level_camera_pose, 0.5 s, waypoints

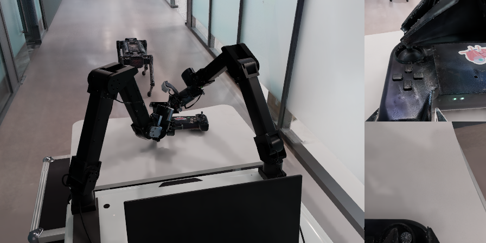R -82 668 1262, -84 53 -13, -9 9 99, 22. L -83 689 1178, -2 42 91, 100 1 2, 40. Camera 722, 0 49 87, 100 0 0
R480667565416553487491509599022 L479672544498542591600501502040

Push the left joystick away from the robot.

R480667566416553488491508599022 L479672544498542591600501502028
